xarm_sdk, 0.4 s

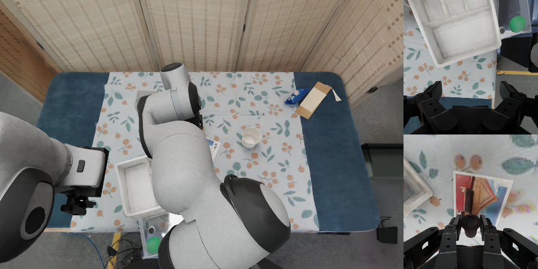R 545 -1 53, -36 -22 -91, 90 -33 -28, 27. L 327 253 319, 0 3 -100, -100 2 0, 85. Camera 230 -19 864, 38 0 -92, -1 -100 -1
right.set_servo_cartesian([544.7, -1.0, 52.9, -163.0, 18.5, 75.2])
right.set_gripper_position(275)
left.set_servo_cartesian([326.6, 253.2, 318.7, 179.9, 1.4, -91.4])
left.set_gripper_position(849)

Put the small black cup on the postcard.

right.set_servo_cartesian([544.2, -2.1, 35.0, -164.1, 17.8, 75.5])
right.set_gripper_position(0)
